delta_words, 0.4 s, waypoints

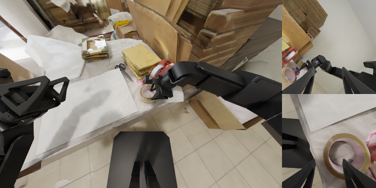R 66 352 204, -49 87 -2, -7 -2 100, 49. L -213 158 128, 78 -37 51, 6 -77 -64, 49. Base. Camera 438, 1 86 50, 100 -2 0

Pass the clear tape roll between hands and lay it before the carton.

R left 7 down 33 tipnear 1 open 1 L near 1 tipright 1 open 1 B500500500
